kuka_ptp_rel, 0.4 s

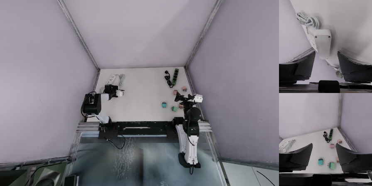R joints -1 1 34 -30 6 10, 171 -323 301, 99 -13 8, -11 -98 -18, 83. L joints 0 94 34 16 7 97, 396 323 47, 72 -13 -68, -67 11 -73, 76. Camera -190 -9 958, 50 3 -86, 0 -100 -4

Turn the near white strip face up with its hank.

L: PTP_REL {A1 -0.23, A2 2.58, A3 1.43, A4 1.19, A5 -0.27, A6 -0.24}
L: GRIP(67.9)
